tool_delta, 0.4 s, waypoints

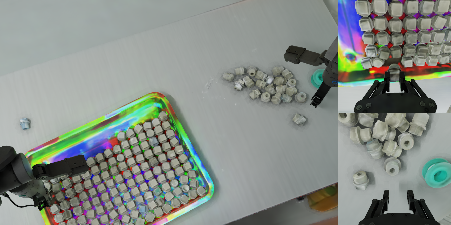R 426 1111 462, 8 100 -1, 60 -5 80, 34. L -315 1084 180, 0 100 0, 40 0 -92, 17. Camera 1162, 0 94 35, 100 0 0

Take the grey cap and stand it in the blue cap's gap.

R519438485504500498499 L500501500500500500483
